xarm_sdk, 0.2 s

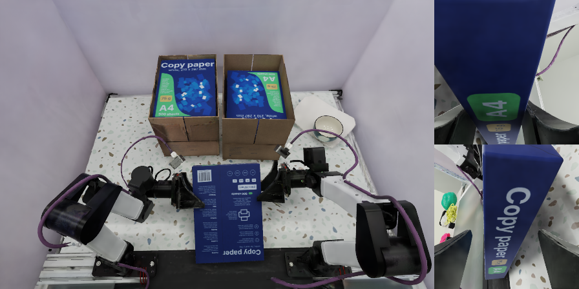R 196 -121 134, 0 99 -10, 64 -8 -76, 86. L 170 60 121, -1 -100 -3, -53 -2 85, 48. Camera -80 -1 851, 54 1 -84, 0 -100 -2
right.set_servo_cartesian([196.5, -121.2, 134.0, -97.6, -39.8, 4.7])
right.set_gripper_position(842)
left.set_servo_cartesian([170.3, 59.8, 121.0, 91.9, -32.1, -1.4])
left.set_gripper_position(471)

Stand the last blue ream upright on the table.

right.set_servo_cartesian([211.3, -111.2, 138.0, -97.0, -40.2, 1.9])
right.set_gripper_position(850)
left.set_servo_cartesian([175.2, 59.2, 127.7, 90.3, -36.1, -0.1])
left.set_gripper_position(55)
